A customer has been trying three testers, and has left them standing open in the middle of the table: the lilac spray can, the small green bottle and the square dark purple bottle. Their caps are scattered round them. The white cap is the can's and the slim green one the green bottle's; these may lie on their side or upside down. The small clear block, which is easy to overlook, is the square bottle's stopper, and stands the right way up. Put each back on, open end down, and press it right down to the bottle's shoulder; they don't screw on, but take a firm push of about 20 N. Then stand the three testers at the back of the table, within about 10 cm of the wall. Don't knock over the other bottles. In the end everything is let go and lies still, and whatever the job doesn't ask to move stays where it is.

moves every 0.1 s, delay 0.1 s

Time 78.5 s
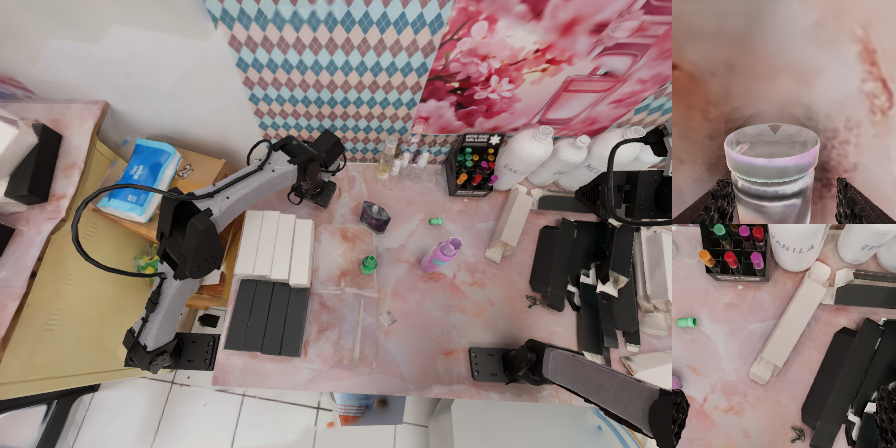C568 R610605304500587549600500502094 L483676339507599515590500456044

L498502502501499500494
hold
L500498501
L500497501
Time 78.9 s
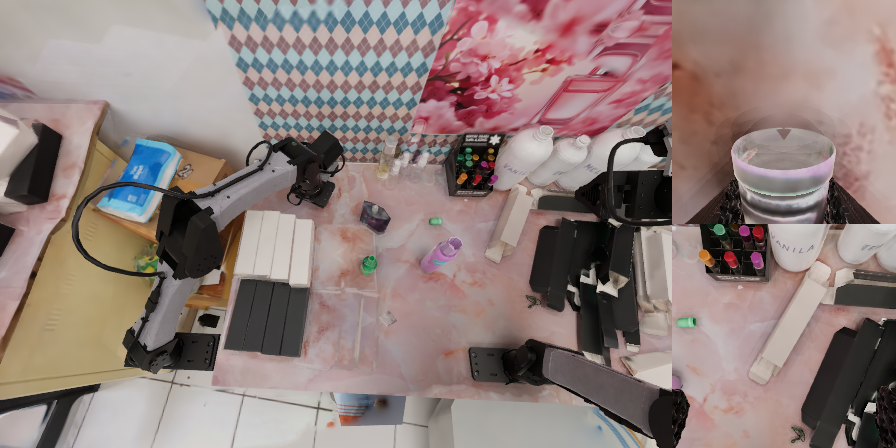C568 R610605304500587549600500502094 L483678339507599515590500457039

L500497501500500500460
L500497500500500500460
L500496500500500500466
L500496500500500500466
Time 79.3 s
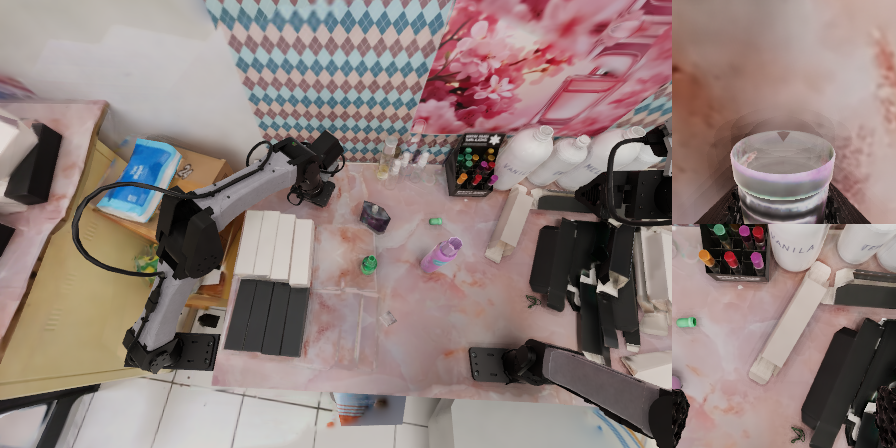C568 R610605304500587549600500502094 L483678339507599515590500457034

L500497500500500500467
L500497500
L500496501
L501496501
L501496502
L501497501
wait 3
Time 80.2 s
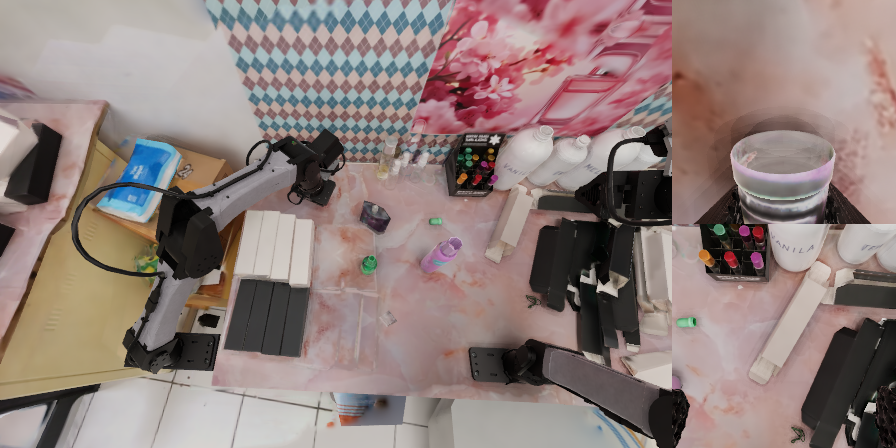C568 R610605304500587549600500502094 L483677340508598516590500457034

L500490491498499502490
L500481483496497504490
L512468472496494504490
L522462463497492504490
L530465451498490502490
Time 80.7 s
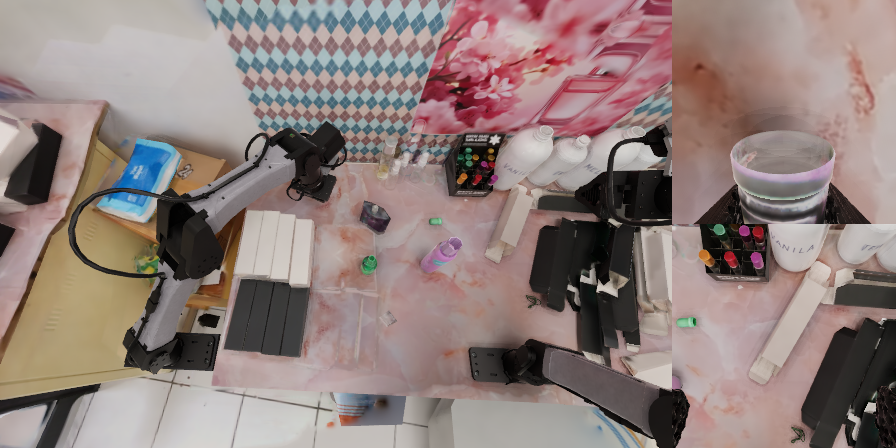C568 R610605304500587549600500502094 L487665338508598517593499463034

L531475443498489502490
L519490443497487503490
L513487450499485501490
L508483458501485499490
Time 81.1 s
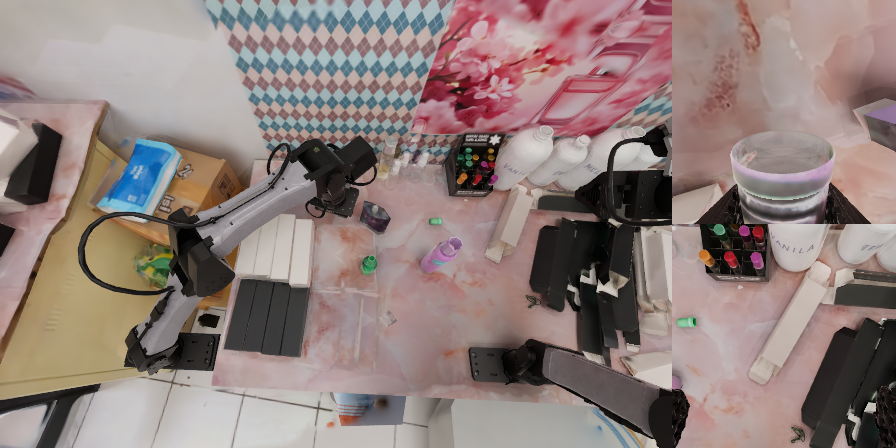C568 R610605304500587549600500502094 L498661320506599515595499470034

L504483459502485498490
L502486458502486498490
L503491455503487498490
L505496456503488497490
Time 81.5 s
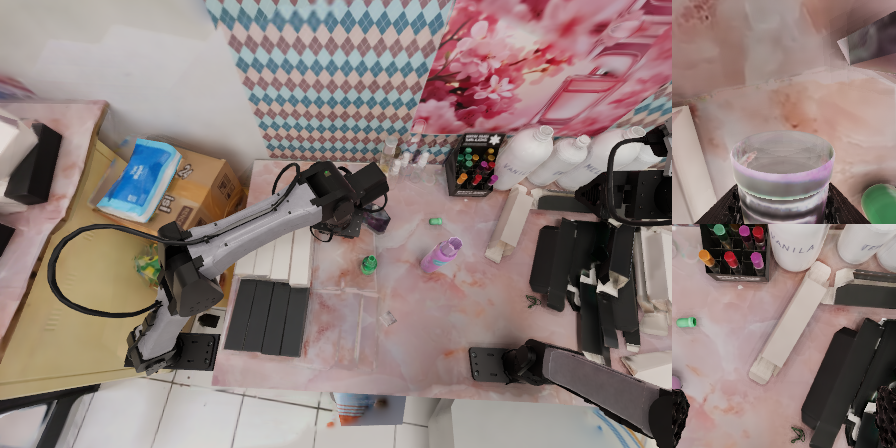C568 R610605304500587549600500502094 L498659306502599514598501482034

L505500457503488497490
L504502459503488496490
L503499473504490496490
L502501473504491496490
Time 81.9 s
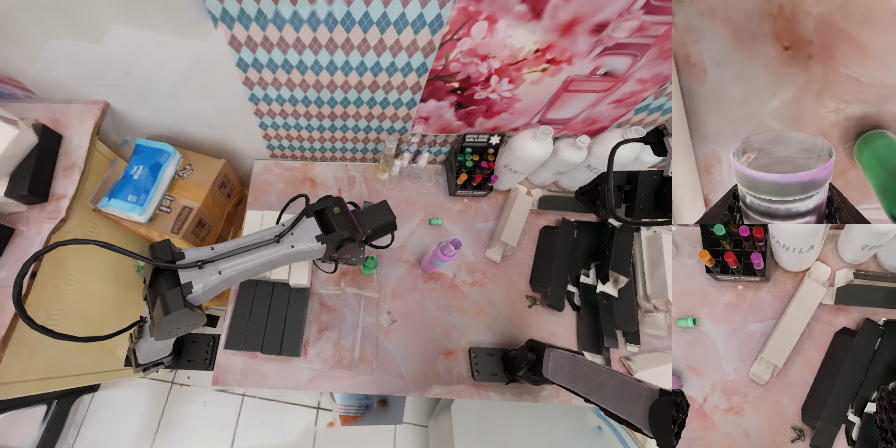C568 R610605304500587549600500502094 L499661291500599514600501491034

L502503471504491496490
L499507464503491497490
L501504470503493497490
L503505470503494497490
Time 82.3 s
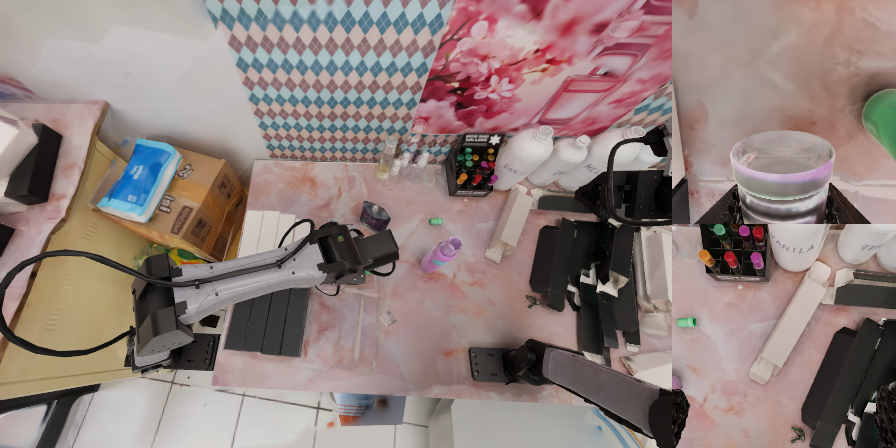C568 R610605304500587549600500502094 L499665281498599514600502498034

L503508471503493497490
L501512466503493497490
L501508472503494497490
L503507474503495497490
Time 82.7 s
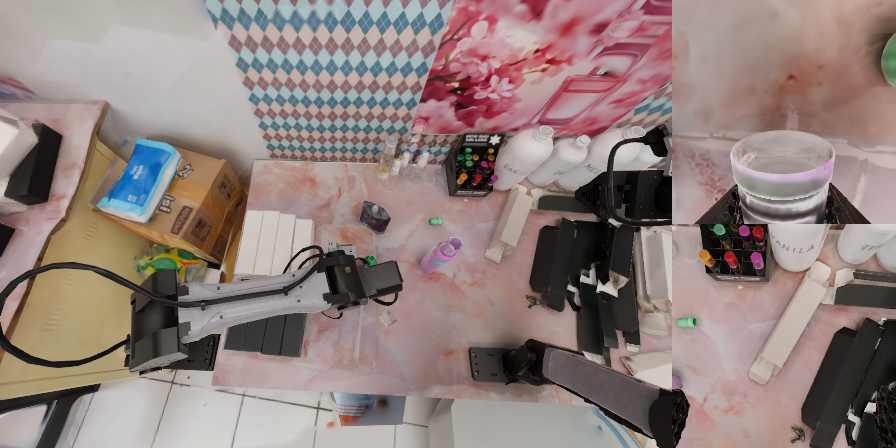C568 R610605304500587549600500502094 L499670270497599514600503503034

L505504480503495496490
L503506480503496497490
L501508482502497499490
L501509484
